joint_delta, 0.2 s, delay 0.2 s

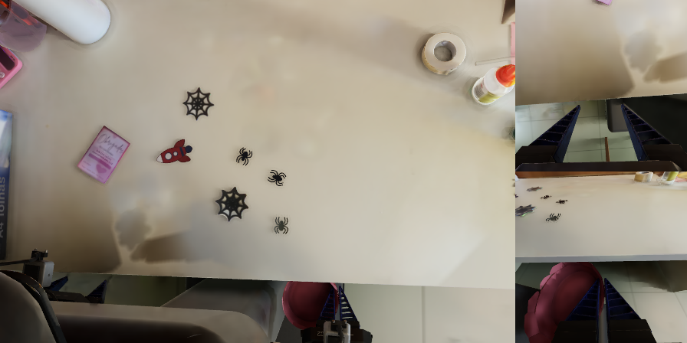R joints 47 -27 40 -78 -41 -48 -113, 12 -232 -50, 84 2 -54, 1 -100 -1, 12. L joints 71 26 -16 -136 2 32 81, 22 252 13, 40 -3 -91, -5 -100 1, 81. Camera 176 -210 842, 7 15 -99, 1 -99 -15

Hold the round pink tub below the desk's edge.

R500503488483496513492488 L524486497554482371507502
